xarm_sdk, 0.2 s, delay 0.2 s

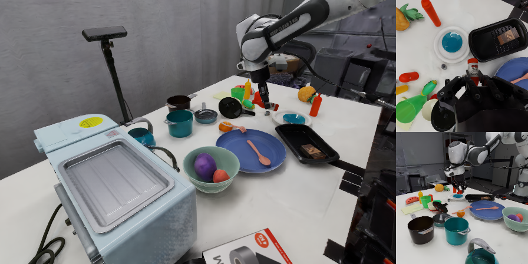R 633 -221 112, -30 -20 -93, -49 87 -3, 29. Camera 311 572 492, 57 -62 -54, -75 -66 -2
arm.set_servo_cartesian([633.3, -221.2, 112.0, -178.3, -21.1, -151.5])
arm.set_gripper_position(278)

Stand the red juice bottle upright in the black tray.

arm.set_servo_cartesian([593.7, -206.2, 130.9, -187.0, -3.0, -138.9])
arm.set_gripper_position(0)
